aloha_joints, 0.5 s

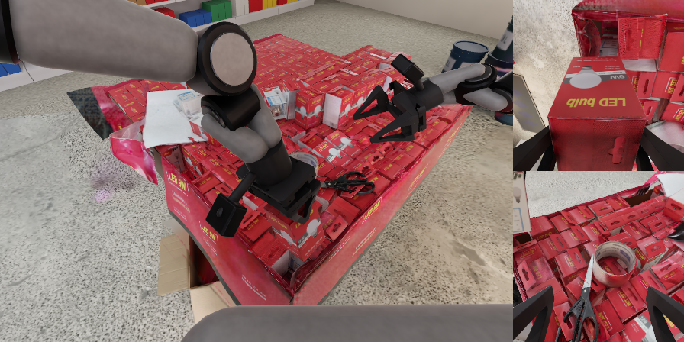R joints -77 49 -91 -62 68 -32 -81, 499 -166 178, -15 86 -49, 98 18 2, 75. L joints -102 47 -94 -120 -63 -50 -7, 304 11 163, -5 -34 -94, 73 63 -27, 58. Torso joints 709. Base. Camera 68 61 500, 69 1 -73, 0 -100 -1
[-1.775, 0.824, -1.649, -2.098, -1.095, -0.872, -0.124, 0.65, -1.349, 0.856, -1.581, -1.091, 1.182, -0.551, -1.415, 0.84, 0.709, 0.000, 0.000, 0.000]

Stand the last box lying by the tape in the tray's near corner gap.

[-1.759, 0.742, -1.693, -2.045, -0.964, -0.905, -0.191, 0.62, -1.349, 0.856, -1.581, -1.083, 1.182, -0.541, -1.418, 0.84, 0.709, 0.000, 0.000, 0.001]
